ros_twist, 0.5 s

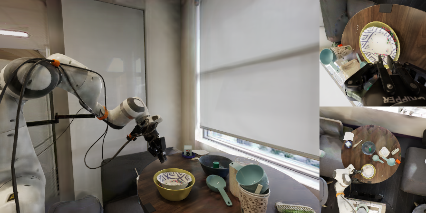R 490 65 126, 19 -60 -78, -18 76 -63, 20. Camera 171 -556 418, 44 89 -7, 90 -44 -2

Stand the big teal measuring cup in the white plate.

twist: {linear: {x: -0.001, y: 0.000, z: 0.000}, angular: {x: 0.00, y: 0.00, z: 0.01}}
gripper: {position: 0.020}
